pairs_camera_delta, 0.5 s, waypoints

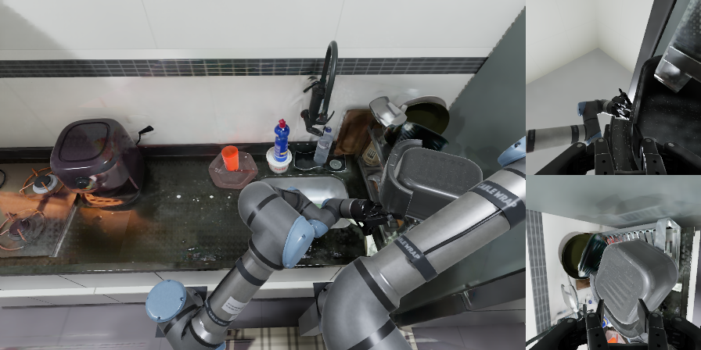R 576 7 622, -3 -7 100, 2 100 7, 47. L 429 118 848, 50 -5 -86, 71 -56 44, 32. Camera 1083, 1 -56 -83

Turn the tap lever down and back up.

R: position x=+0 y=-1 z=+0 rotation rx=+0.0 ry=+0.1 rz=-0.1 grip=-1 | L: position x=+16 y=-10 z=+10 rotation rx=-2.8 ry=+0.1 rz=+3.9 grip=-32
